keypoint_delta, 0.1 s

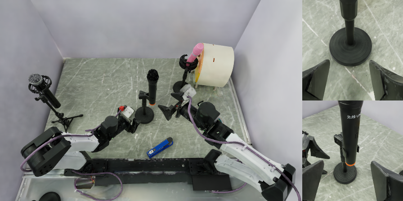R 82 673 411, -72 4 69, 69 -2 72, 80. L -69 876 423, 63 27 73, 75 0 -66, 66. Camera 961, 2 86 52, 100 -2 0

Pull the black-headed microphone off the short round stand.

R500499500503495505498496498 L501495502499490506505489500
